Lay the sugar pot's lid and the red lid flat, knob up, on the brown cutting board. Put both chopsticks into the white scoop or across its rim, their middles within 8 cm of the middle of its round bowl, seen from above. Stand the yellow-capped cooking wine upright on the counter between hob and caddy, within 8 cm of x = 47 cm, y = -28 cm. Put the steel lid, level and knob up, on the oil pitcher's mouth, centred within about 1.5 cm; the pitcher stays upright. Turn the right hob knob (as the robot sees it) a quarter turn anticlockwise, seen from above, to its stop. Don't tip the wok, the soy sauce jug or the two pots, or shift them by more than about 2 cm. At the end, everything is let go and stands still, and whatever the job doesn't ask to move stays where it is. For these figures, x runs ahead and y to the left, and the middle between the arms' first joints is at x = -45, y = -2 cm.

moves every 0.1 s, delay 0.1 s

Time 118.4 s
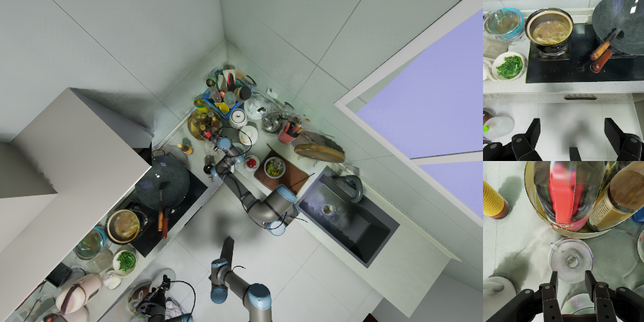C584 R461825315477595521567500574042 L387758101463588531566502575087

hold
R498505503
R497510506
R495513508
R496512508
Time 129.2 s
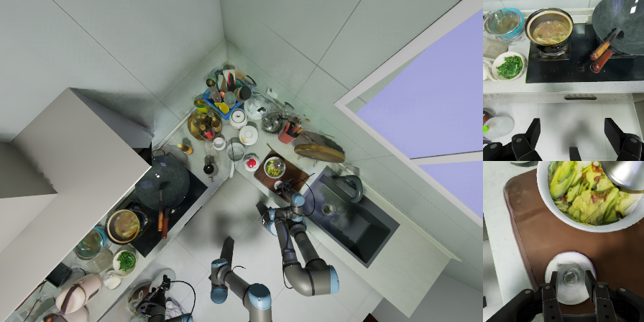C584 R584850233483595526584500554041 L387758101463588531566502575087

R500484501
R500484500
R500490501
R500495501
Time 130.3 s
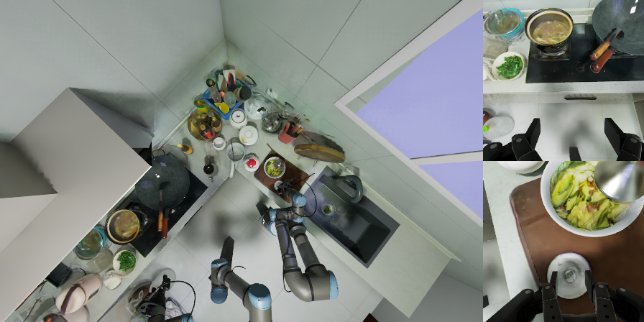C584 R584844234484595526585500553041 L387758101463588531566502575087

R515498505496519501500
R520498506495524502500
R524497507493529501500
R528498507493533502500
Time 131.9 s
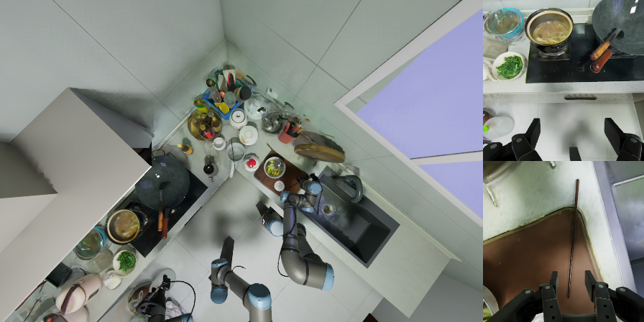C584 R622841239507600505555501417041 L387758101463588531566502575087

R505500499499505500500
hold
hold
hold
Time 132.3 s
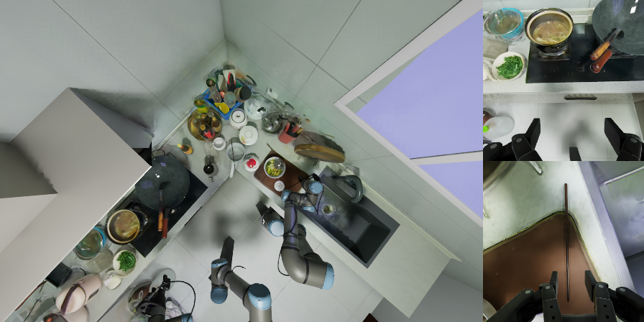C584 R624841238508600504550499413041 L387758101463588531566502575087

hold
R503505502500500500494
R505509504500500500494
R508512506500500500491
R508511506
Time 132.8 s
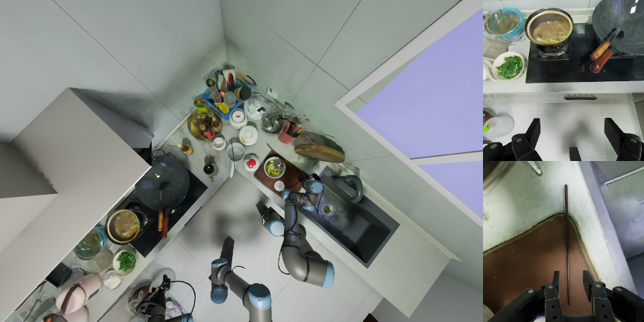C584 R626843239508600504549499413036 L387758101463588531566502575087

R509511506500500500493
R508511506
R508511506501500500492
R508511506
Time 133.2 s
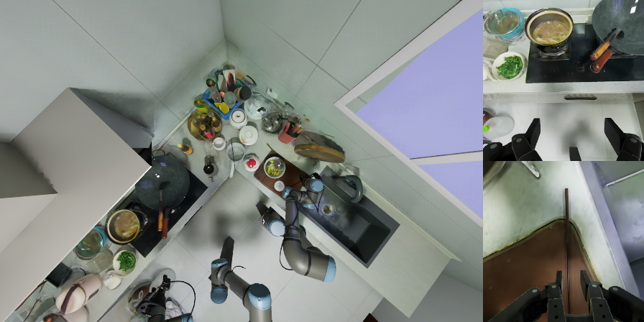C584 R629847241508600504549499413028 L387758101463588531566502575087

R508512506500500500492
R507513505
R506513505500500500495
R505513503
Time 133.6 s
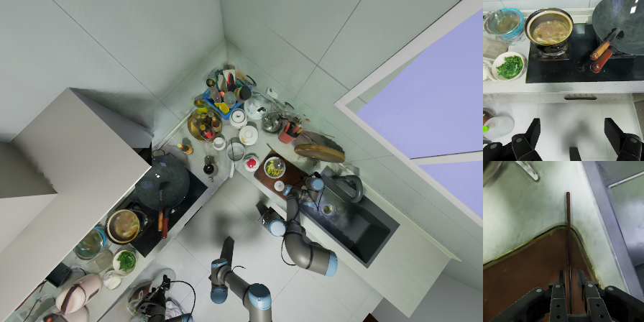C584 R631852243508600504549499413020 L387758101463588531566502575087

R503514502
R502514501
R501511500
R500508500
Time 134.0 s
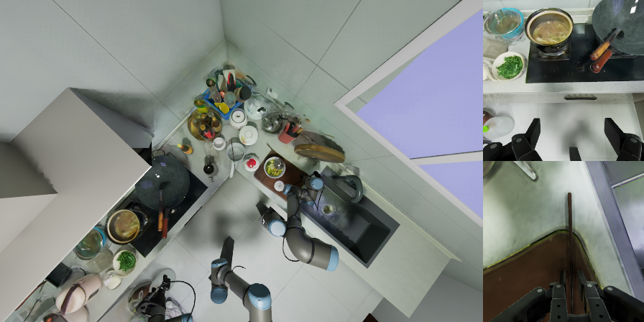C584 R633856244508600504549500413019 L387758101463588531566502575087

R500507499
R500507500
R500505499
R499502499
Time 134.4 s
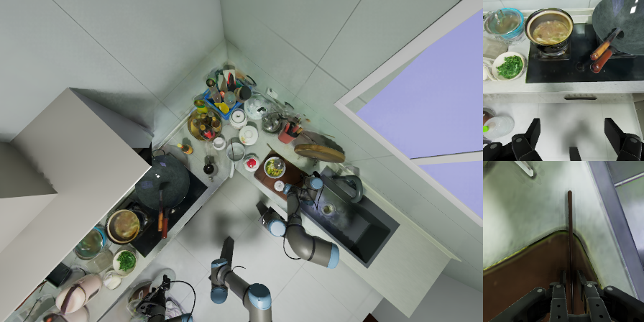C584 R633858244508600504549500413019 L387758101463588531566502575087

R499500499500500500480
R499500499500500500480
R499500499500500500481
R499500500500499500495
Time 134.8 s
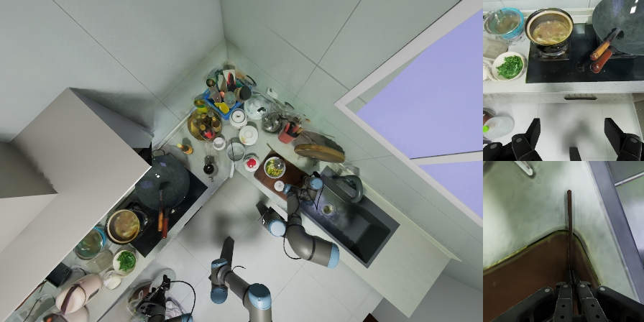C584 R633859244508600504549500413004 L387758101463588531566502575087

R499500500
hold
hold
hold
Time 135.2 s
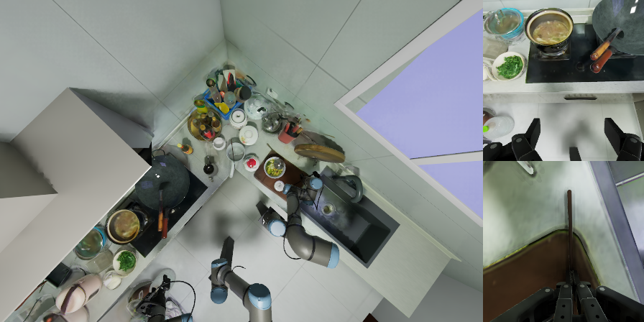C584 R633859244508600504550500413004 L387758101463588531566502575087

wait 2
R500498500
R500495500
R500492500
R501490501
R501488501
R501486501
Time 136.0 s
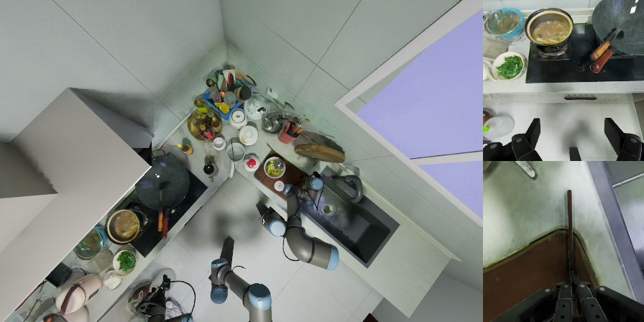C584 R633856244508600504550500413004 L387758101463588531566502575087

R501485501
R501486501
R501486500
R500486500
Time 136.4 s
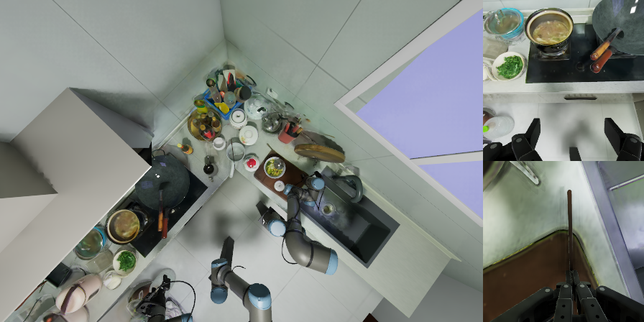C584 R633851244508600504550500413004 L387758101463588531566502575087

R501490501
R501495501
hold
hold
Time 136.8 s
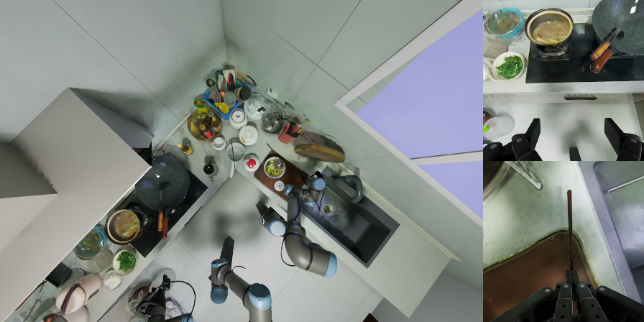C584 R633848244508600504550500413004 L387758101463588531566502575087

hold
R491493503500497500496
R467477509500488500496
R436456512500477500496
R414443506500468500496
R412442494500466500496
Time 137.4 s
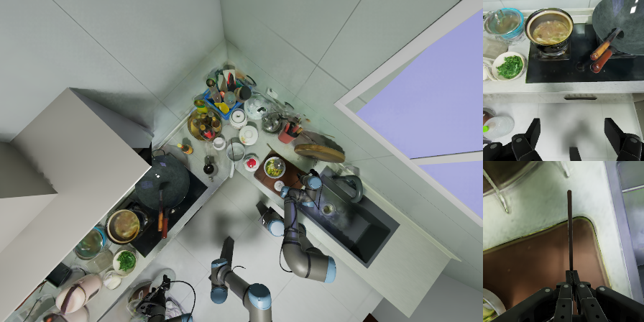C584 R618838246507600505565499424004 L387758101463588531566502575087

R425452486500469500496
R451468486500479500496
R478486492501490500496
R495496498
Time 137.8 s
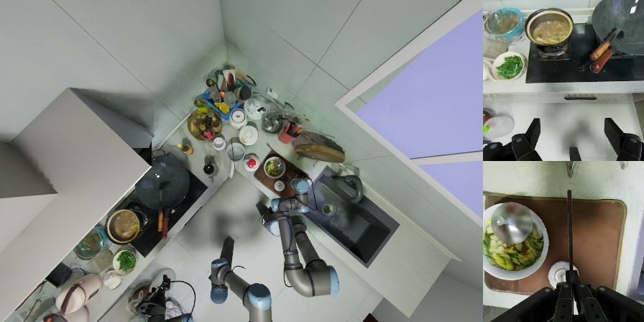C584 R594823242505600507586500450004 L387758101463588531566502575087

hold
hold
hold
R495498507500498500496
R482493525500494500496
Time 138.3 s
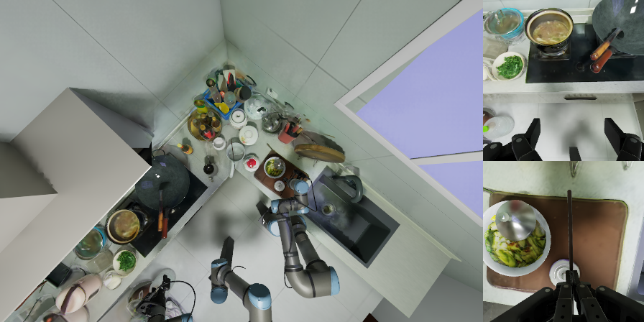C584 R593822242505600508587500451004 L387758101463588531566502575087

R462486550500488500496
R438483573500483500496
R414484588499479500496
R392490593500476500496
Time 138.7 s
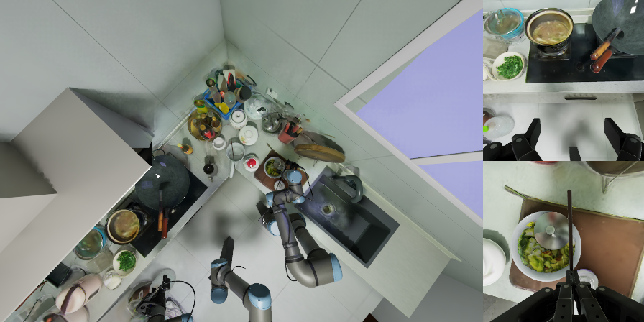C584 R578818261503600508594500465004 L387758101463588531566502575087

R374498588500475500496
R414502553500484500496
R410508544499485500496
R401514538500484500496
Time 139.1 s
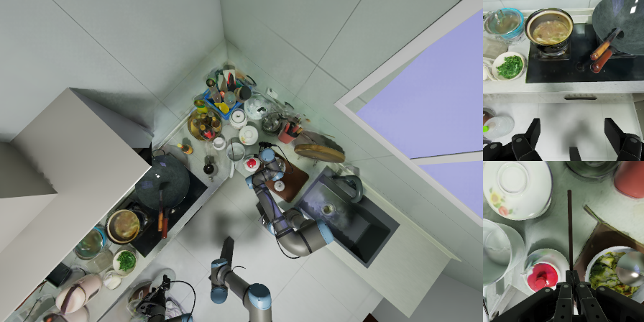C584 R541817288501600509600500490004 L387758101463588531566502575087

R371520543500479500496
R396520525500484500496
R433515514500490500496
R470508505500495500496
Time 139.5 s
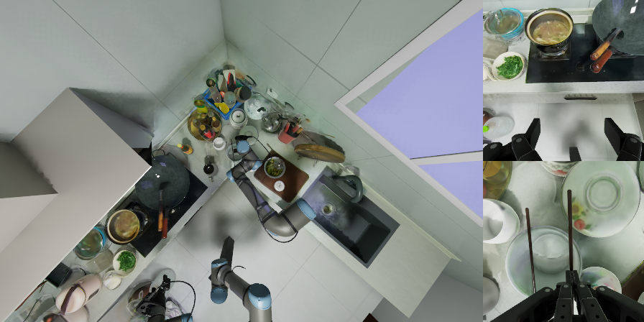C584 R503823300499600508599500511004 L387758101463588531566502575087

R493502501
hold
hold
hold
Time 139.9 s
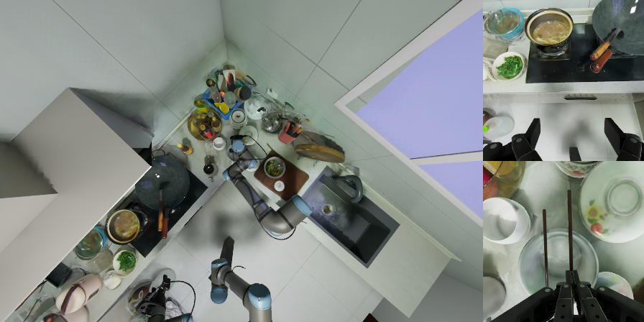C584 R498824301499600508599500514004 L387758101463588531566502575087

R499505500
R499510500
R499514500
R500515499
R500514500
R501514500
